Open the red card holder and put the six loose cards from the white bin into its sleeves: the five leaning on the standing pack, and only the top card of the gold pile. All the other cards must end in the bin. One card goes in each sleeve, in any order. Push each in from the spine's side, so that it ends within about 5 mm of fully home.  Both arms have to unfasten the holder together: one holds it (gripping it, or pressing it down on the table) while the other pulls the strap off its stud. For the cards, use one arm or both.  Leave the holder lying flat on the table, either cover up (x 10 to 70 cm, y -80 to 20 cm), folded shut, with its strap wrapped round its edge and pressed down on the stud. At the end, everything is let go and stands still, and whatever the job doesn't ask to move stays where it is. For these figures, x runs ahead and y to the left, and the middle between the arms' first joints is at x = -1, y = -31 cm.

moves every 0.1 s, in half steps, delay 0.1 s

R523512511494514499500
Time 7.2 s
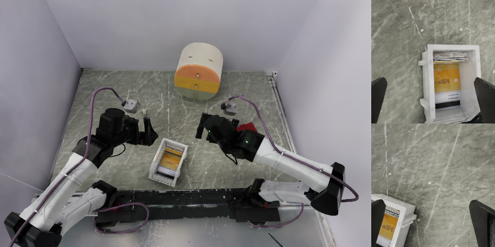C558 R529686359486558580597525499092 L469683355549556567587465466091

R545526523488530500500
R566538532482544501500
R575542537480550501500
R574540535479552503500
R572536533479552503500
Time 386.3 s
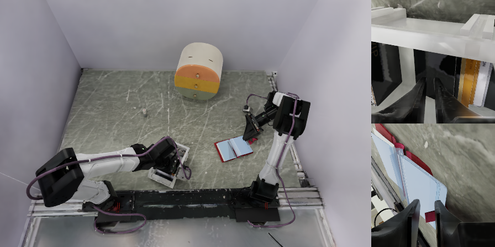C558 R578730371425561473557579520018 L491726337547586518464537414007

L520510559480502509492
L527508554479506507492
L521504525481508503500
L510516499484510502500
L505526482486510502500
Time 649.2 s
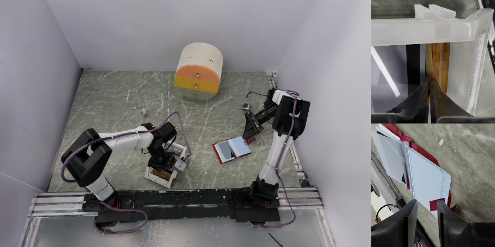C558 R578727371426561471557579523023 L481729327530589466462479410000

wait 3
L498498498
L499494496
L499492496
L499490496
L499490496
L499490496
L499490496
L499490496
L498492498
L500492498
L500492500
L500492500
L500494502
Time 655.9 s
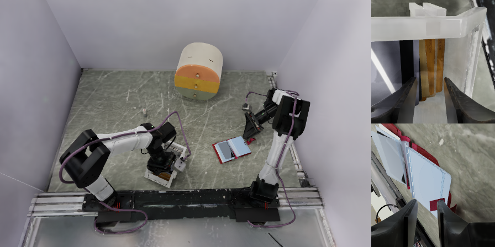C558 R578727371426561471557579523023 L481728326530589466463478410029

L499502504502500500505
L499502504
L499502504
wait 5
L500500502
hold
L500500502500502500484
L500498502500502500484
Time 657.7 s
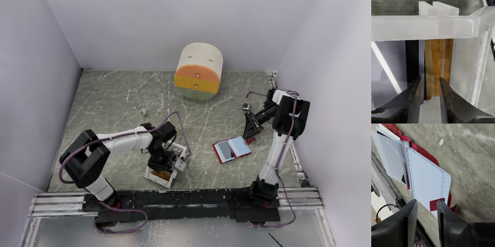C558 R578727371426561471557579523023 L481728328530590469462482409013

L499496492494500499491
L501496492
L503496494
L505498497
L506498499
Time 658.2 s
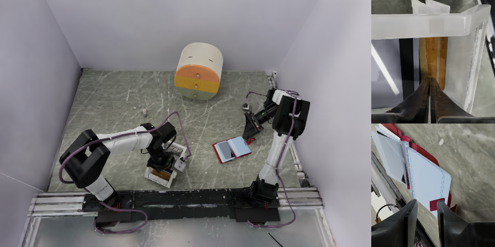C558 R578727371426561471557579523023 L481728326529590467462479410000

L506500501
L506502503
L503504505
L503506505
L503506505
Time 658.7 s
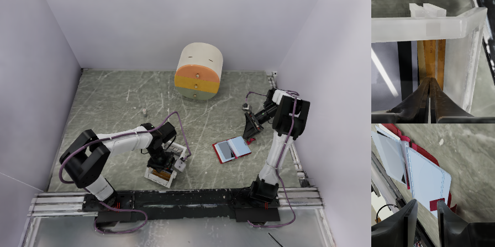C558 R578727371426561471557579523023 L481728326530589466462479410000

L501506504
L501504504
L501504504
L501504504
L501504504
L501502504
L503502505
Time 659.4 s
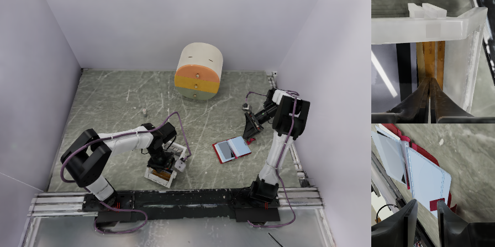C558 R578727371426561471557579523023 L481729326529589466462478410000

L503500505
L501500504
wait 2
L499500504
L501500504
L501500506
L503500508
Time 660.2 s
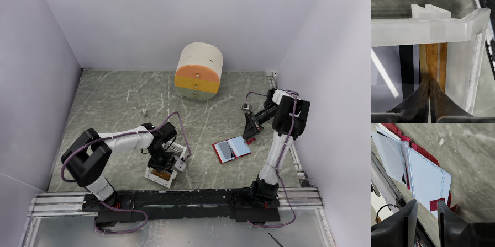C558 R578727371426561471557579523023 L481729326530589466462478410000

L501500506
L499500504
hold
hold
L498500502
L499498504
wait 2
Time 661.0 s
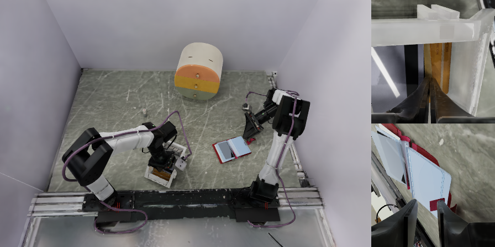C558 R578727371426561471557579522023 L482729328530589467462479410000

hold
L496500497
L496500497
L496500497
L496500497
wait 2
L497500495
L497502493
L495502489
L494502487
L492500487
L492502485
L492502485
L492502485
L492500485
L492502485
L494500489
L497498493
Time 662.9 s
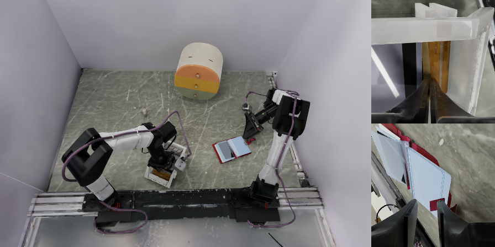C558 R578727371426561471557579522023 L481729326530589466462479410000

hold
hold
hold
hold
hold
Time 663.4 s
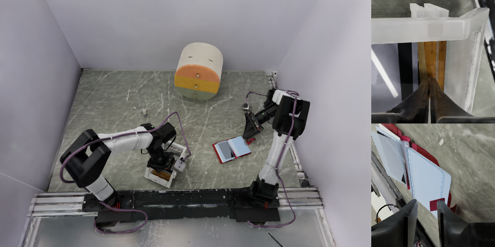C558 R578727371426561471557579522023 L481729326530589466462479410000

hold
L501500506
L503500508
L503500508
L503500508
L503500508
L503500508
L503500507
L503500507
L503500507
L503500505
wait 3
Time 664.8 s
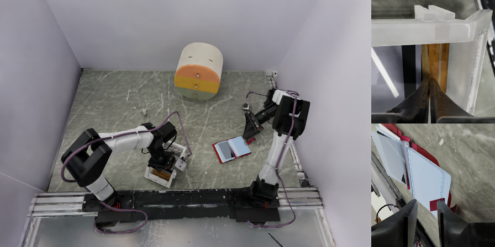C558 R578727371426561471557579522023 L482729327530589466462479410000

L500500502502500500514
L500500502502500500508
L500500502502500500507
hold
hold
hold
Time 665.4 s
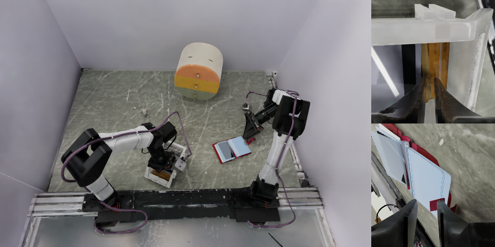C558 R578727371426561471557579522023 L481729327529590467462479410007

hold
L500500500500500500506
L502500500500500500506
L500500498500500500505
L502500500
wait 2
L500500500500500500507
L500500500500500500507
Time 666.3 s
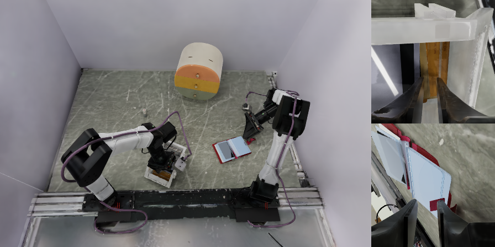C558 R578727371426561471557579522023 L481729327529590467462479410013

L502500500500500498505
hold
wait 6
L505494505500500500505
L508486511500500500505
L516484527500500500514
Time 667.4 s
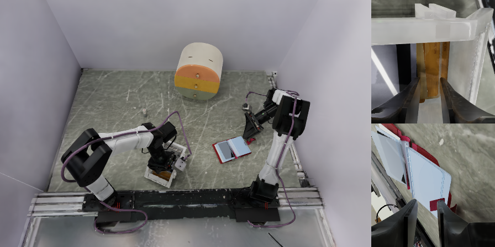C558 R578727371426561471557579522023 L482728327530590467462479410021

L523486536500500500511
L519494533497500504508
L503500519495500505500
L498500514493500505511
L496498512493500505511
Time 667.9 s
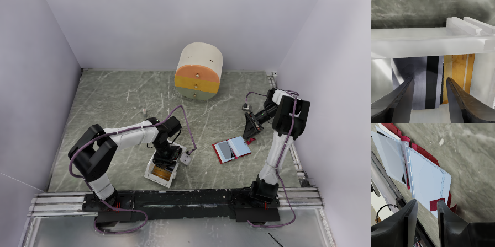C558 R578727371426561471557579522023 L487727334532590469461483409036

L498496514493500505508
L498496512493500505500
L497496508493500507500
L497498508493500507500
L497498508493498507500
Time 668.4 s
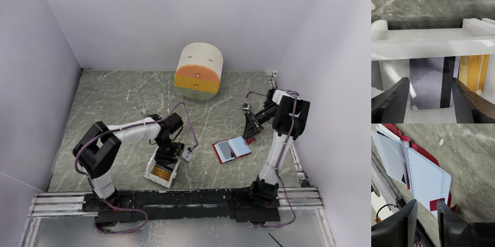C558 R578727371426561471557579522023 L490727338533590470461484409044

L492500503493498507500
L488498498493498507500
L486498496493498507500
L487498494493500507500
L486498496493500505500
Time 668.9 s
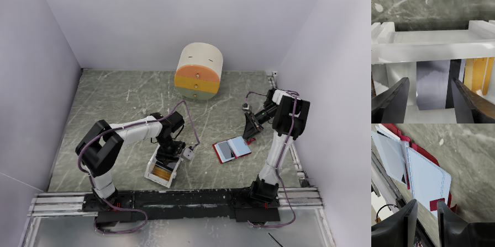C558 R578727371426561471557579522023 L490727339533590470461484409044

L486498496493500505500
L489500494495498505500
L493500495
L497500495
hold
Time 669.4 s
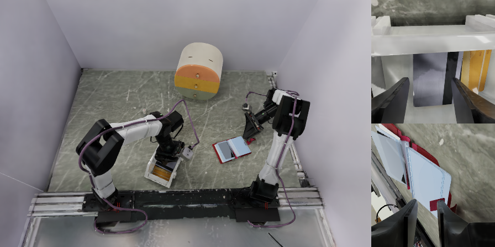C558 R578727371426561471557579522023 L489726338531590468462481410044

hold
hold
hold
L495500479511500494467
L490500460518500488467
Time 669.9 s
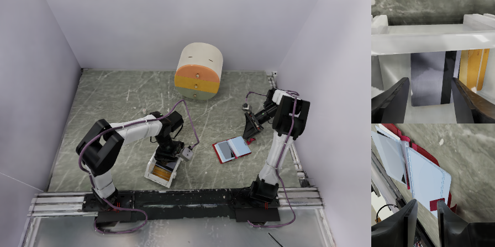C558 R578727371426561471557579522023 L489726338530590468462480410039

L481500449522500485477
L488492456525498483487
L499494476523496483488
L500502484516496488494
L498506486511496492500
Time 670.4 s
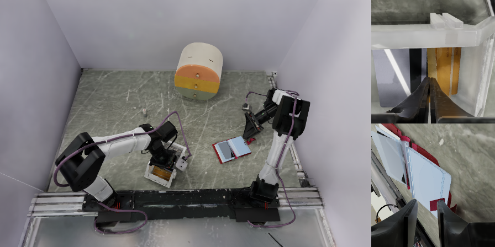C558 R578727371426561471557579522023 L484726328536590475460491409000

L498506486511496494500
L499502490509498493500
L501506492509498495500
L501510494507498495500
L497516492507498497500
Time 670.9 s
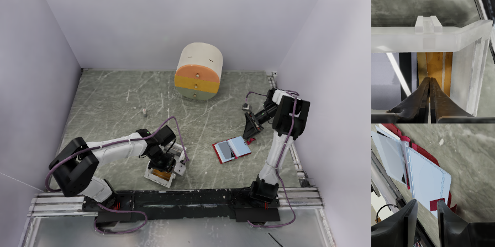C558 R578727371426561471557579522023 L484727326537590478461493408000

L497514492505498497500
L501506496507498495500
L504502501507498495500
L504500501507498495500
L502500500507498495500
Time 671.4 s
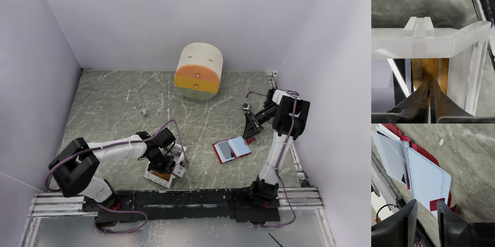C558 R578727371426561471557579522023 L484729325537590478461493408000

L502500500505498495500
L500500500505498497500
hold
hold
hold
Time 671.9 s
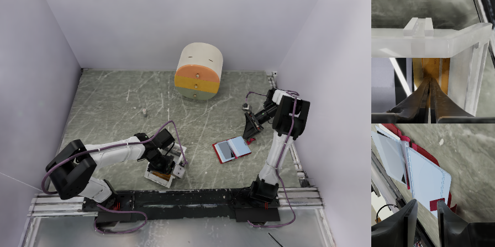C558 R578727371426561471557579522023 L484729325539590480462496408000

hold
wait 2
L499502496
L497502493
L497508493
L499510496
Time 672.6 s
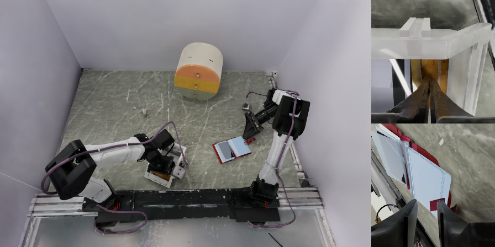C558 R578727371426561471557579522023 L483729325539590480462496408000

L501508496
L501506494
L499504492
L495504489
L494504487
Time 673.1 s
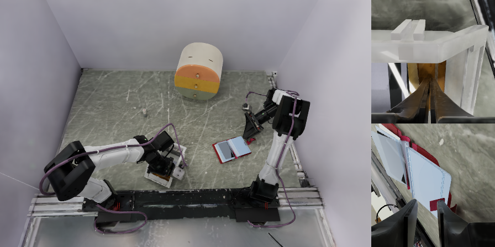C558 R578727371426561471557579522023 L484730324539590481462497408000

L492506487
L494506489
L493504493
L495504495
L495504495
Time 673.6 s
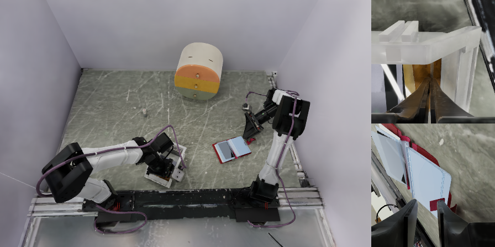C558 R578727371426561471557579522023 L483730323540590481462498408000

L495504495
L495504495
L495504495
L495504495
L495504495
L496504497
L496504497
L496504497
L496502497
L496502497
L496502497
L496502497
L496502497
L498490502
L499478506
L508474531495502505524
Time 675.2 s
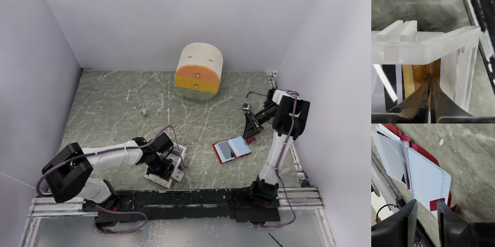C558 R578727371426561471557579522023 L483730322539590481462496408000

L518470555493502505524
L529472565496502501520
L527476563496504499525
L525476552497506495524
L527476550497506495517
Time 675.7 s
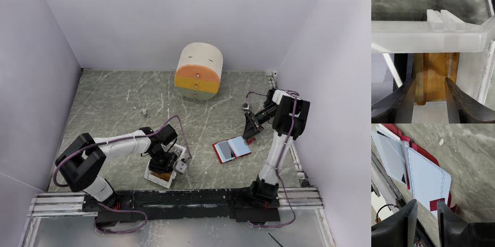C558 R578727371426561471557579522023 L483729329531592475464487408045

L527478548499504494500
L527478538499506492500
L525478536499506490500
L525484534502504488505
L526490532502504488505
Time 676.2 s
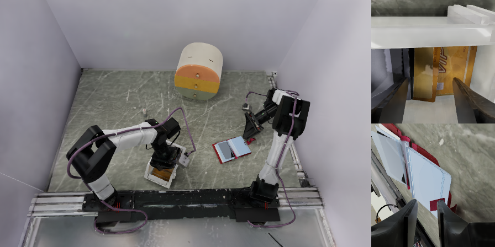C558 R578727371426561471557579522023 L484728334528592472464483408047

L526496528502504488500
L528494528502504488500
L527490526504504486500
L525490524504504486500
L525490524504504486500
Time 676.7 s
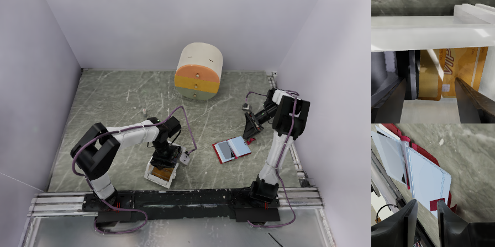C558 R578727371426561471557579522023 L484729334527592471464481409050

L525490524504502486500
L525490524504502486500
L523490522504502488500
L520490517504502488500
L515490510503502492500
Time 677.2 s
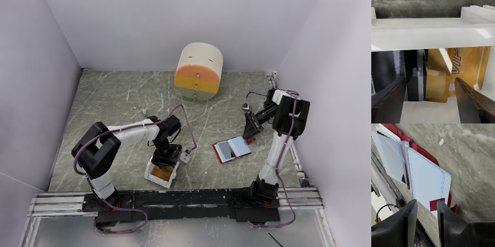C558 R578727371426561471557579522023 L486729337530591471462484409050

L507494505
L504496503
hold
hold
hold
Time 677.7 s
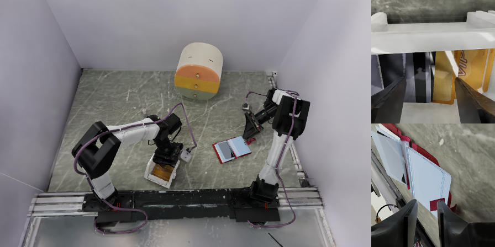C558 R578727371426561471557579522023 L488728338532590472461485409050

hold
L500498502
L501500504
L503500508
L503502508
L501504504
L498506502
L496506499
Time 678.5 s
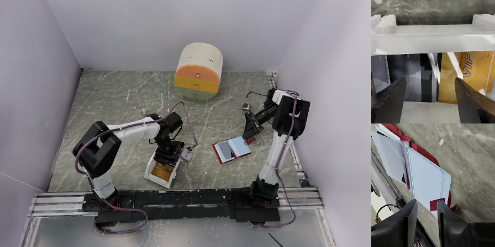C558 R578727371426561471557579522023 L489727339533590473461486409050

L494504499
L494506497
L494506497
L494504497
L496504497
L496502499
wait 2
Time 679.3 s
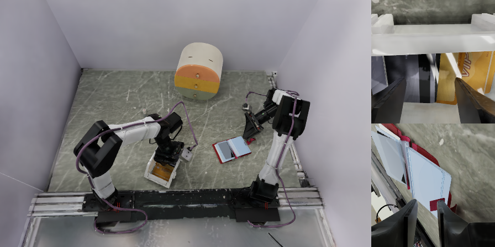C558 R578727371426561471557579522023 L488728339532590472462485409050

hold
L499492490511500494488
L499484478522500485488
L494482469533500481478
L495478467540498477486
L506482485533498481490
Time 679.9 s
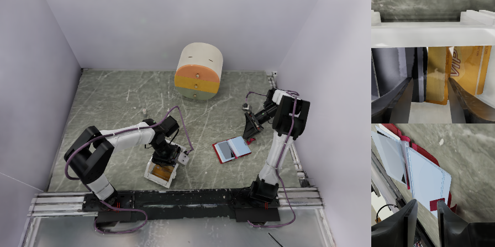C558 R578727371426561471557579522023 L486726334538590480459496409027

L505494493530494486485
L504502499526494490486
L497506490528494490490
L499500492526494490500
L502502498522494489500
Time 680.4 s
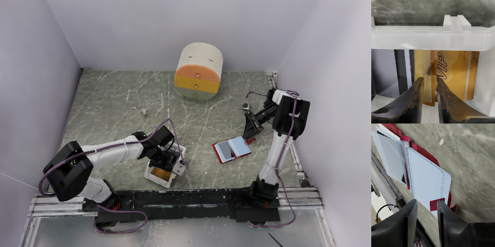C558 R578727371426561471557579522023 L486727331544590492459512410012

L503506505517492492500
L503512505513494494500
L504508503511494495500
L504500503509494495500
L506496503509494495500
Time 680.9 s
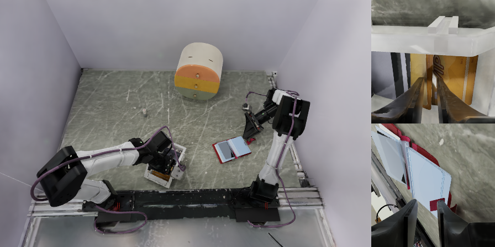C558 R578727371426561471557579522023 L486728331545589496460517410012

L504496503508496497500
L502498502507496497500
L500498500505496497500
hold
hold
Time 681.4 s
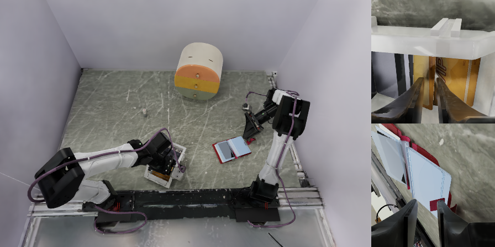C558 R578727371426561471557579522023 L486728331547588500462520410012

hold
hold
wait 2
L499506496
L499512494
L497514493
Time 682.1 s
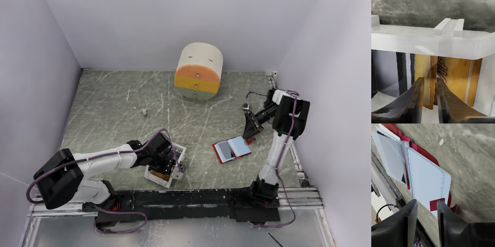C558 R578727371426561471557579522023 L486728331547588501463521410012

L497510495
L498506498
L500506498
L500504498
L498504498
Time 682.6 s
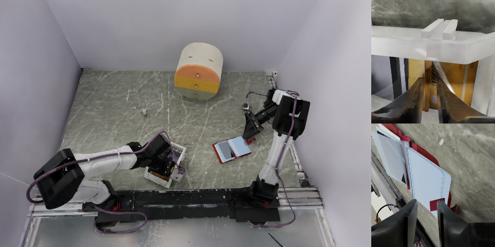C558 R578727371426561471557579522023 L486729331548588501462521410012

L498502498
L498502498
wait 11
L498502498
L498504498
L497504493
L495504489
L494502487
L492504485
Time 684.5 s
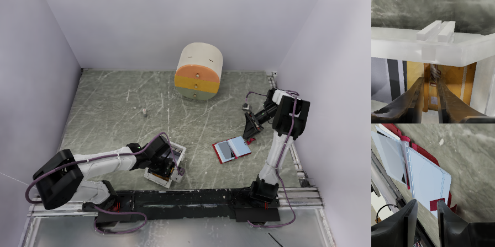C558 R578727371426561471557579522023 L486730329548588501462522410012

L494504489
L493504493
L494504497
L494504497
L494504497
